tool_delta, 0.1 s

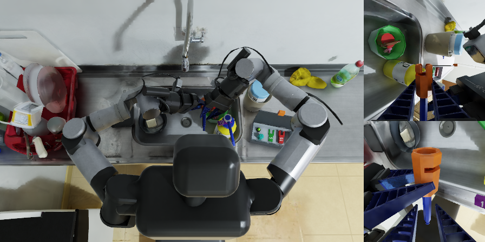R 94 943 350, -55 77 -32, 83 55 -10, 33. L 94 952 409, 80 55 23, 55 -83 8, 28. Camera 1218, 0 94 33, 100 0 0

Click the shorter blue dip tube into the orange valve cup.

R499500500500500500502 L502499500500501500472
